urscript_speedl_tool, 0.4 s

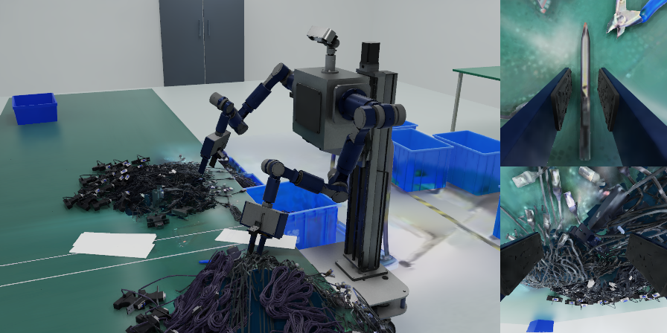R -191 741 2020, -34 93 15, -42 0 -91, 86. L 11 841 1426, -26 91 -31, -77 0 64, 26. Camera 857, 0 34 94, 100 0 0

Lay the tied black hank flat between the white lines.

speedl(in_tool([0.000, 0.000, 0.000, 0.00, 0.00, 0.00]), a=5) # right
rq_move(0) # right
speedl(in_tool([0.031, -0.004, -0.073, 0.01, -0.01, 0.00]), a=5) # left
rq_move(62) # left
